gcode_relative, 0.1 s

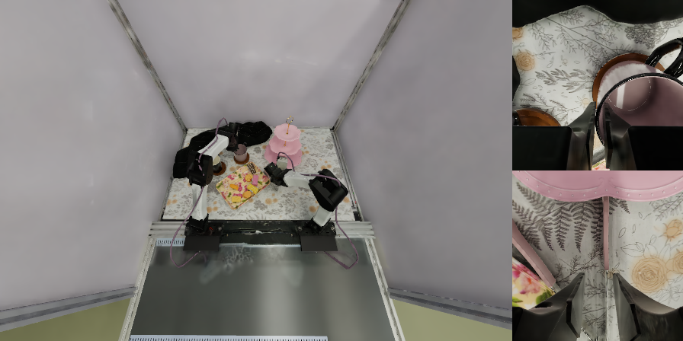R 303 -117 31, 63 -13 -76, -20 -98 0, 30. L 492 165 83, 52 1 -86, 2 -100 0, 7. Camera -168 3 961, 49 2 -87, 0 -100 -2

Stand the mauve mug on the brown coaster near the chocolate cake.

T1 G91 G1 X0.0 Y0.0 Z0.0 A0.0 B-0.2 C0.0 S0.0
T2 G91 G1 X-0.6 Y0.2 Z0.1 A0.1 B0.2 C0.0 S37.7
